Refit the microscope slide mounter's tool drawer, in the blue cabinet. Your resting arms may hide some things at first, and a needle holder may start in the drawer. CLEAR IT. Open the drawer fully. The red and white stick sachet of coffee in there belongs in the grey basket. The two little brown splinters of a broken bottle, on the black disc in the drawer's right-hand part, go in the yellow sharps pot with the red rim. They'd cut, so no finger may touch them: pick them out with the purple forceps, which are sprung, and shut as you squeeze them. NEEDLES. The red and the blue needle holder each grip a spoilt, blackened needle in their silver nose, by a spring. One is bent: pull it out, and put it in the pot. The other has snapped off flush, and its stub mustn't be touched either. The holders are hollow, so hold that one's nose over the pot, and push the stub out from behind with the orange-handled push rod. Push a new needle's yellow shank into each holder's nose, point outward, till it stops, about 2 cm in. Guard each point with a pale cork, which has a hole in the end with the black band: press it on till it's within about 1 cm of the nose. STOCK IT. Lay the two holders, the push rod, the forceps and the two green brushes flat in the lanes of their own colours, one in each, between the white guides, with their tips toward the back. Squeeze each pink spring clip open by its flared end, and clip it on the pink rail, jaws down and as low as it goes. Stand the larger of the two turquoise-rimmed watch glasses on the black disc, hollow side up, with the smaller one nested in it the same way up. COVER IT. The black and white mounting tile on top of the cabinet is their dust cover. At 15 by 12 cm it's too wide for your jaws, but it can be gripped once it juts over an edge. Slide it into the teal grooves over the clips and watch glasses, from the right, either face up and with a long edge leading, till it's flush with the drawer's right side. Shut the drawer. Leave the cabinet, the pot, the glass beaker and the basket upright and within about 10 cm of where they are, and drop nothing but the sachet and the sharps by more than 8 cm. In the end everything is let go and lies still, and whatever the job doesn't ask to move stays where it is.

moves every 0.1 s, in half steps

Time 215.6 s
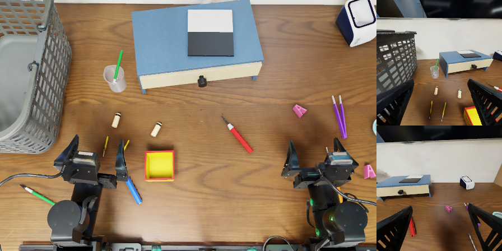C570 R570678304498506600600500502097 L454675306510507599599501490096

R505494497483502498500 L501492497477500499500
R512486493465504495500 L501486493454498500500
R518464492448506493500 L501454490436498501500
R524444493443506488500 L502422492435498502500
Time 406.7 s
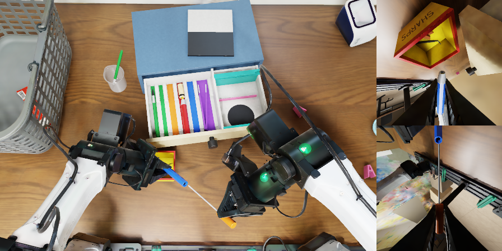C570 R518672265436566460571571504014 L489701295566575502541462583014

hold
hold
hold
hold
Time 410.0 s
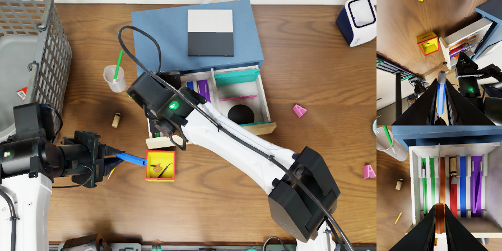C570 R491695326494591540599501512014 L466674297562575525511460591014

R517570486492498493490
R515554487494500494490
R513538490495500496490
R515528489494500494490
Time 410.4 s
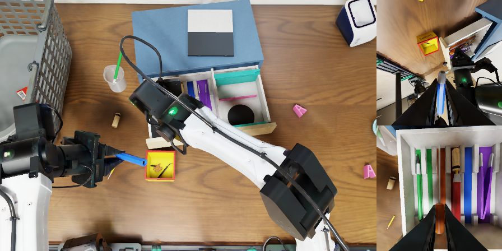C570 R491701326495592539599500512014 L466674297562575525511460591014

R514522488495500496490
R513518490495500496490
R515518489495500496490
R513518490495500496490
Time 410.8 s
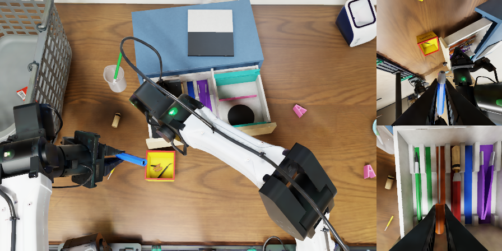C570 R491702326496592539599499512014 L466674297562575525511460591014

R511514491495500496514
R506506494497500499509
R505504497497500499506
R503504498
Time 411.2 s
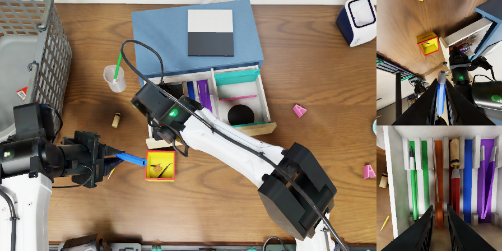C570 R492703325497593538599498512023 L466674297562575525511460591014

hold
hold
hold
hold
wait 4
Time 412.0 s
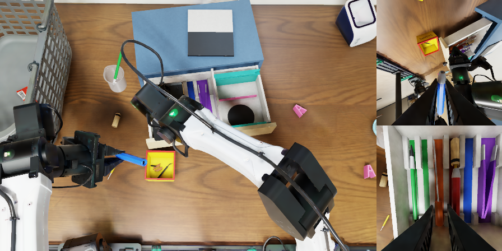C570 R492703325497593537599498512023 L466674297562575525511460591014

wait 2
R500472500 L504504519513512507490
R500444500 L507510537527524512490
R496406500503498505527 L514518561544542521490
R489376501506498510527 L521528571552556528490
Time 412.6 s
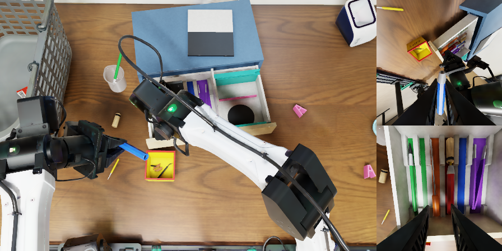C570 R494698323501594533599495512042 L467673305561573531524446580014

R503362469501490527514 L527532572554560531490
R515352437499482544500 L531532567555560533490
R504358406494466563500 L529530552549552530490
R488378397488454573500 L524530539540542526490
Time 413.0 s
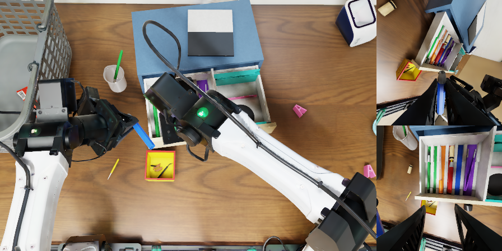C570 R496678313477592531596517521049 L472674317560571537552430549014

R449416421487448571500 L514528517521526518490
R422444443484444566500 L506530503507516512490
R438468464488458544500 L503530496499508507490
R470482471490474524500 L503528496497506506490
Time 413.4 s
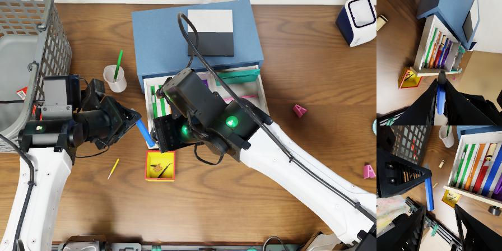C570 R487669306446582518581545538049 L473675319560571538559429539014

R490492483497486511500 L503526496496504505490
R496494493499492507500 L503526496496502505490
R501494497503494505500 L503522496
R500494500503496505500 L501512497
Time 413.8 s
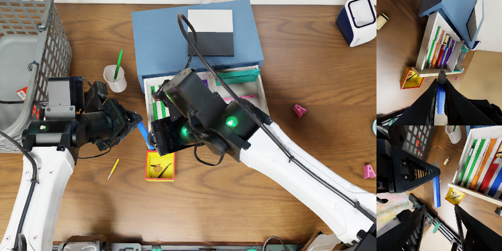C570 R486669305443581514578548540049 L473677318559572536561431539014

R503494501 L500506500
R503490501
R503490501
R502490499
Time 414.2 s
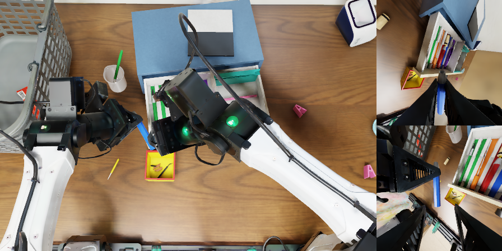C570 R486669305442580514577549541049 L473678318558573536561431539014

R502490499
R500492500
hold
hold
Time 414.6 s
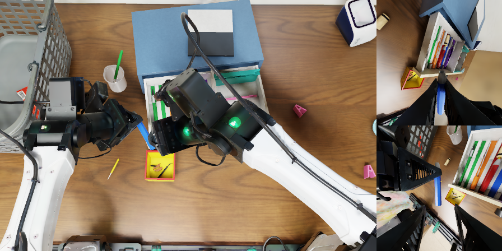C570 R486668305441580514577549541049 L473678318558573536561431539014

hold
R488518502
R477536504498500497500
R471550502497500495500
R468562504493502492500
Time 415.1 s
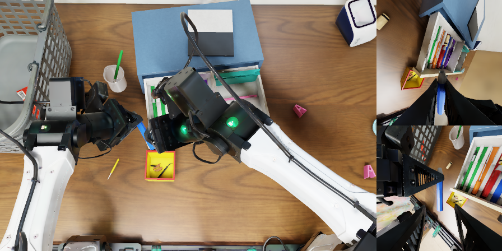C570 R484669307439577516575550543049 L473678318558573536561431539014

R469566499492502491500
R473562497492504491500
R478556498492504491500
R478554498492504491500
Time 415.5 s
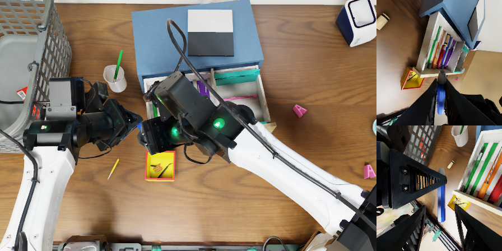C570 R480674307439578515575550543049 L473678318558573536561431539014

R486542499493504492500
R490526499497504495500
R494520497497504495500
R494522497497502495500
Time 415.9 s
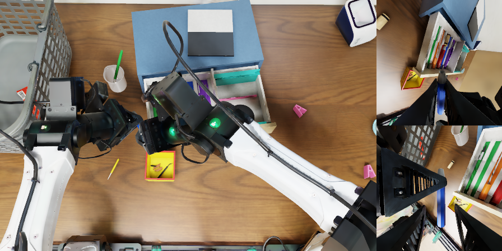C570 R479675307439578515575551543049 L473678318558573536561431539014

R495522496496502493500
R495522496496502493500
R495522496496502493500
R495522496496502493500
R496522497497502495500
R497518499497502495500
R500510500
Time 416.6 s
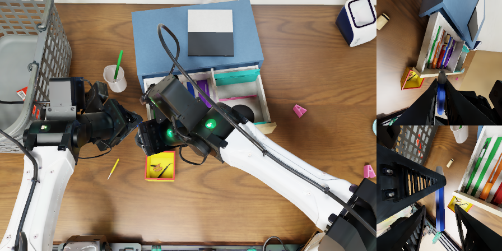C570 R478677307441579514576549542049 L473678318558573536561431539014

R500504500
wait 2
R498496501
R498496501
R498496501
R498496501
R498496501
R498496501
R498496501
R498496501
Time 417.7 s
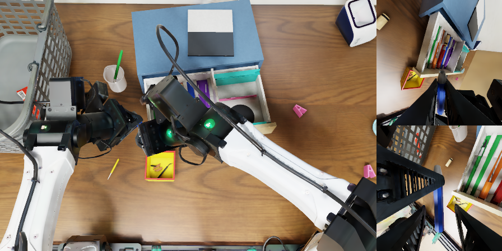C570 R478678307442580514577549541049 L473678318558573536561431539014

hold
hold
hold
hold
R500500500500500500460
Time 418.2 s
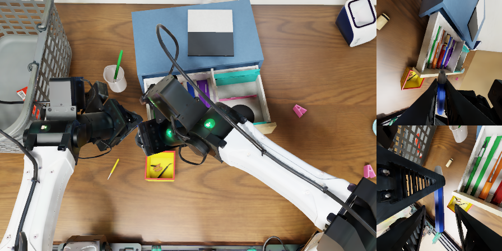C570 R478677307441580514577549541039 L473678318558573536561431539014

R500500500500500500460
R500500500500500500471
R500500500500500500485
R500500500500500500485
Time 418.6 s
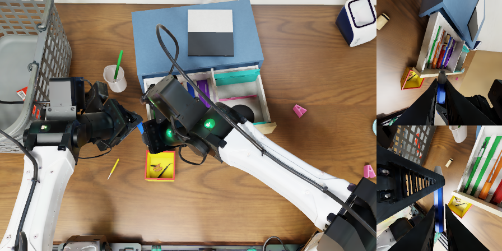C570 R478677307442580514577549541016 L473678318558573536561431539014

R500500500500500500485
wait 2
L500500500500500500525
L500500500500500500525
L500500500500500500518
hold
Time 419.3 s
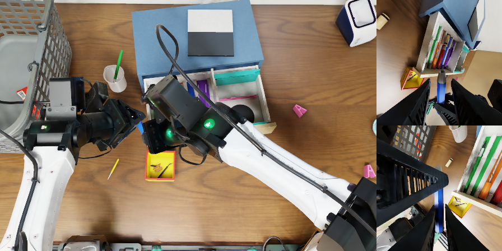C570 R478678307442580514577549541016 L473678318558573536561431539038

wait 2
L479478487501502502500
L458456473
L442482471508522527489
L436512481520544553489
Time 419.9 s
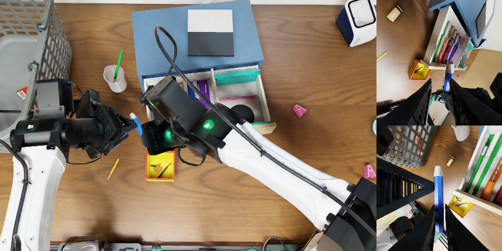C570 R478678306441580513576549542016 L469678312557577529565436542030

R533506493496490497490 L439562477520564572495
R563514481492476493490 L434592477515574581500
R603514454487454498490 L433602466507582581500
R626508430483438507490 L432608453498588582500
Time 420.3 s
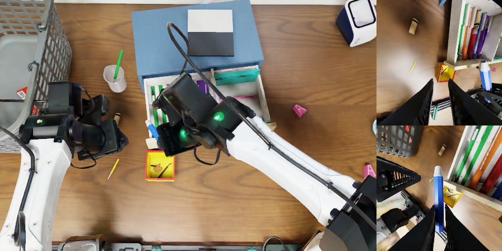C570 R490682303448585501577547544016 L462691307536592517592462512027

R624480405482430529490 L430596452493590577500
R608458394483426546490 L427584452490590572500
R577446400488436557490 L434560464489576559500
R550442417496448562490 L440542471491564549500
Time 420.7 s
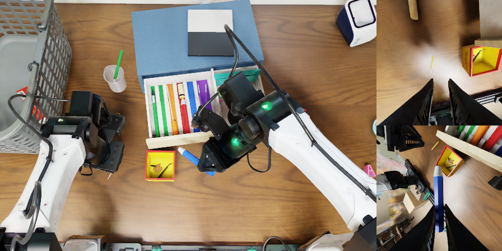C570 R510680290442577473558562553015 L455704299510599501596491475027

R518454446502464552490 L457522485495542532500
R502468467505478538490 L470512492497526523500
R493478479503486526490 L480506497499516514500
R498484480501492518490 L486504499499510510500
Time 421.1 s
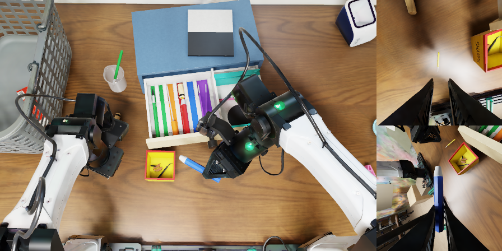C570 R512677287436569468543568560015 L452706298502600500593498463027

R498486485501496513490 L488504500499506507500
R499488487501496513490 L490504499498506505500
R500490488499498510490 L492504498498504505500
R501494493498500505490 L495502498
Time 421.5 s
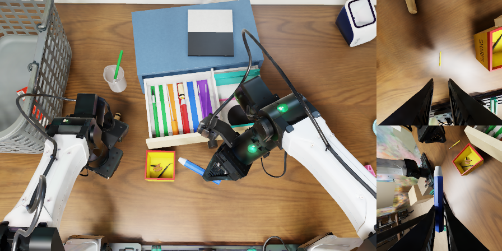C570 R512675285433566467538570561015 L451706298499600499592501460027

R500496496
hold
hold
hold
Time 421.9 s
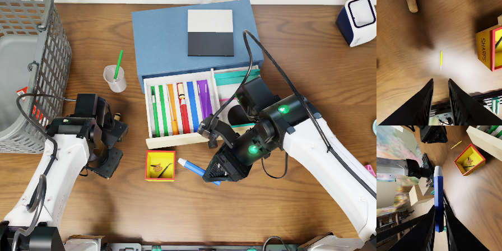C570 R511675285432565466537570561015 L450706298498600499592501460027

hold
L501530502499502498500
L501558502499506498500
L502574495497506499500
L503572489495506498500
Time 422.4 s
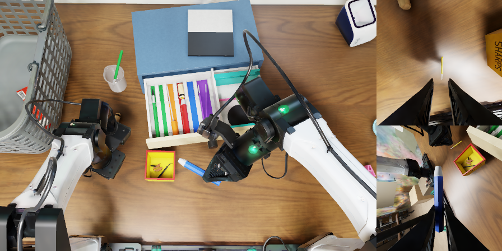C570 R512675285432565466537570561015 L450716299498600500591502458027

L503552494497504499500
L503536494
L502526495
L501524497
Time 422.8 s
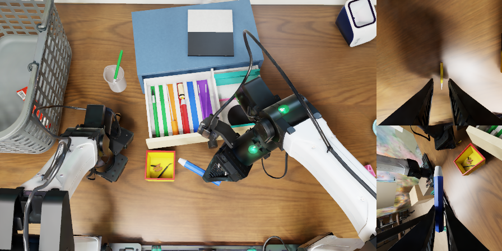C570 R512675285432565466538570560015 L451722298498600500590502457027

L500518496
L501508497
hold
hold
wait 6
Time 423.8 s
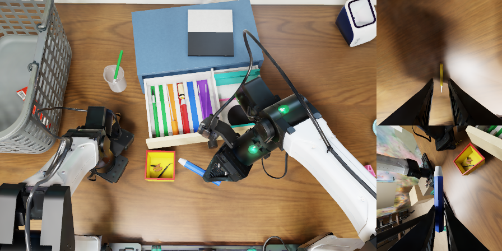C570 R512675285432565467538570560015 L451724298498600499590501457027

L502502499499502498473
L502502499499502498473
L500502500499500498492
hold
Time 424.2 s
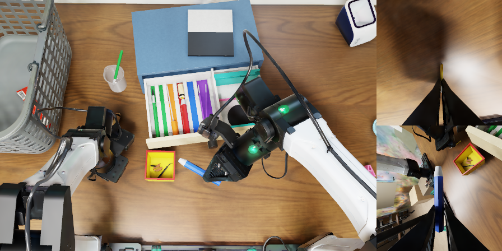C570 R512675285432566467538570560015 L451724298498600499590501456004

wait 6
L504464503501504502497
L505428504503508501497
L517382527516524500497
L532346560537540500497
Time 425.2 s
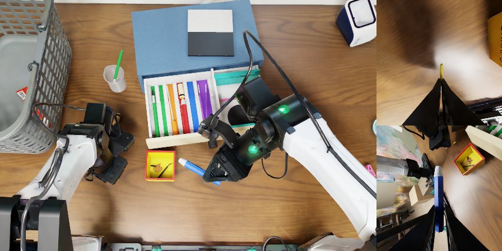C570 R512675285432566467538570560015 L452714296498600496587500450004

L544330558546556500497
L549330542544564501497
L546332517546570504497
L546332500547574506497
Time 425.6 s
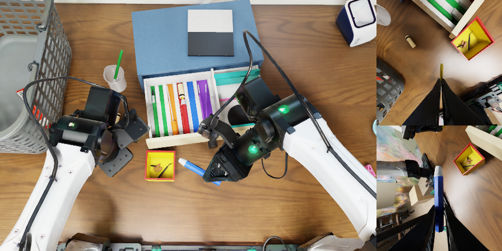C570 R512675285432566467538570560015 L460689300501599516565512425004

L547352490552582507497
L552374491558590509497
L557416495558594513497
L561442502559596515497
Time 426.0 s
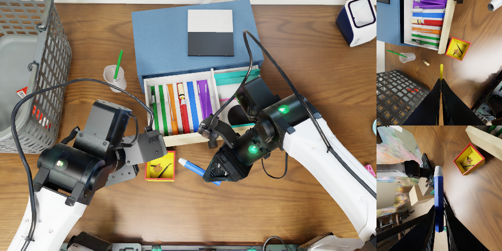C570 R512675285432566467538570560015 L470672299512590542525538411004

L563476506559594520497
L562508500555592524497
L557524500553582525497
L552526498549574525497
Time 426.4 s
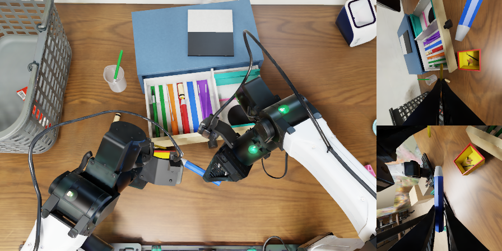C570 R512675285432566467538570560015 L482674301530575559481565426004

L528516493531548519497
L509504491517526514497
L501492493509512504497
L501486497509506500497
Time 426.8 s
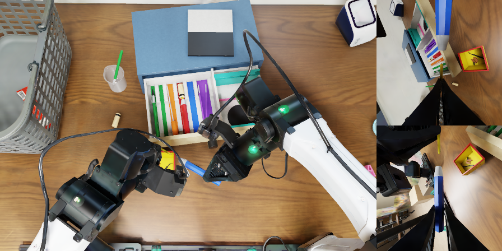C570 R512675285432566467538570560015 L484677301533573560465569436004

L500488496506502499497
L498490497
L498492497
L499496498
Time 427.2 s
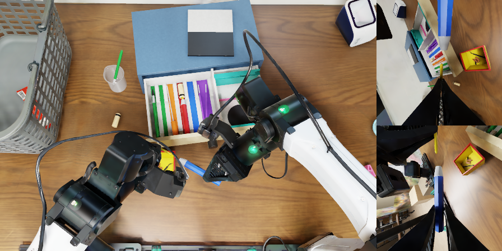C570 R512675285432566467538570560015 L484675300534571562465570438004

hold
hold
hold
L505502497
L509502495
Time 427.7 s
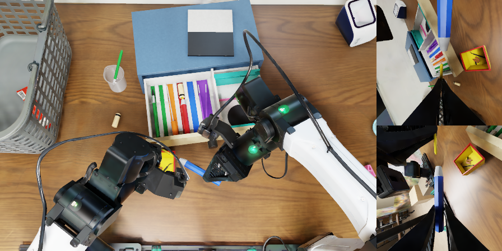C570 R512675285432566467538570560015 L485675300534571562464571439004

L512504493
L510504494
L510506494
L511504496498494497497
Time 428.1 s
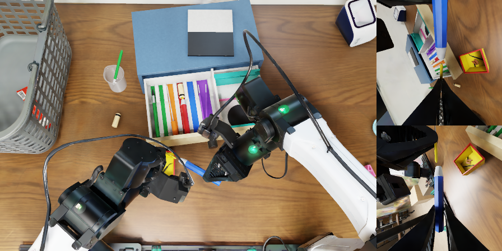C570 R512675285432566467538570560015 L487676298535571561463570439004

L506504499498494497497
L503502501498494497497
L499502503
hold
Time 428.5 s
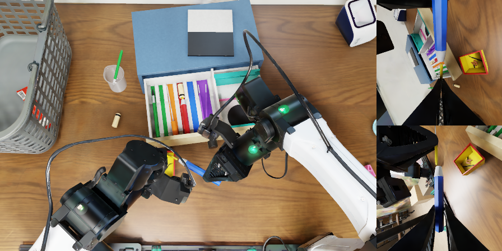C570 R512675285432566467538570560015 L487676298535571561464570439004

hold
hold
hold
hold
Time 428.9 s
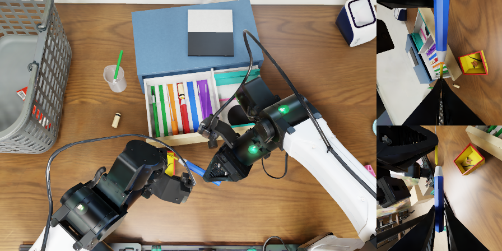C570 R512675285432566467538570560015 L487676298535571561465570438004

hold
hold
hold
L504500500
L508500498
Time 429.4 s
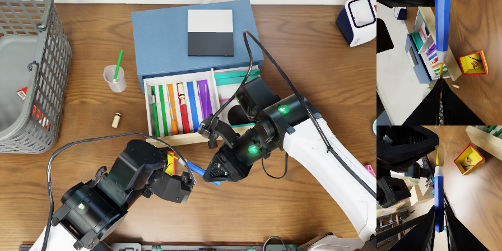C570 R512675285432566467538570560015 L487676298534571561465570438004

L511500496
L511498496
L508498498
L504496500
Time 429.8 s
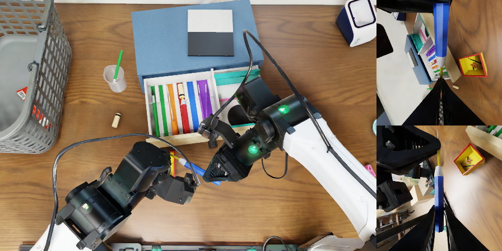C570 R512675285432566467538570560015 L489677297534571561465570438004

L502496499
L502496499
L503496498
L503496498
L502496499
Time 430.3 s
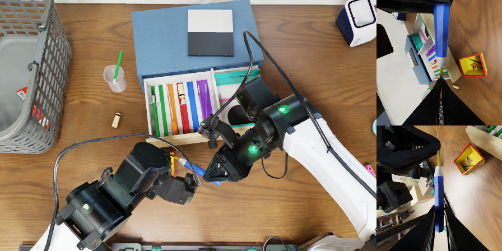C570 R512675285432566467538570560015 L489676297534571561465570438004

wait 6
L508498498501504497497
L511498496499504494497
L518498492499504494497
L523500487497504495497
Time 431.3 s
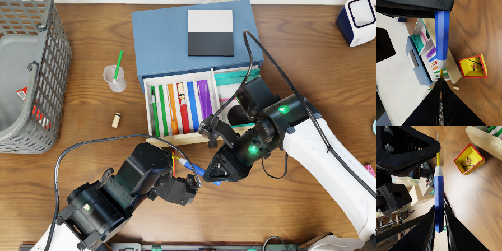C570 R512675285432566467538570560015 L490676297535571561465571438004

L524500486497502495497
L527500487
L525500488497502495497
L522498490496504493497
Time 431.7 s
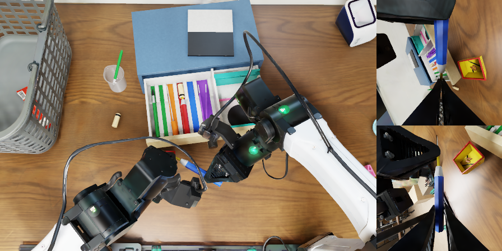C570 R512675285433566466539570560015 L492677296534571562465571438004

R497498502 L518496492496504493497
R497498502 L517496493496506493497
R497498502 L517496493496506493497
R497498502 L517496493496506493497
R497498502 L515496494496506493497
